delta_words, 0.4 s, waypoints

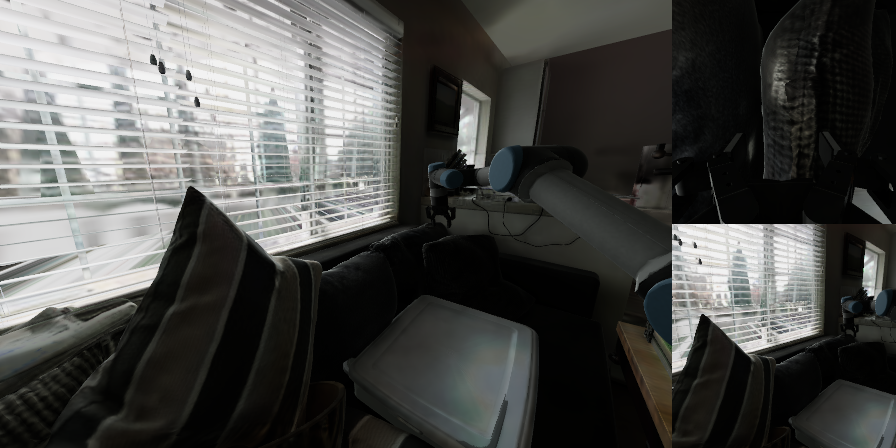R 516 268 1150, 19 98 11, 68 -5 -73, 64. Camera 826, -1 21 98, 100 3 0

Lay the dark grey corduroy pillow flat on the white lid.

R right 27 down 100 away 10 cw 2
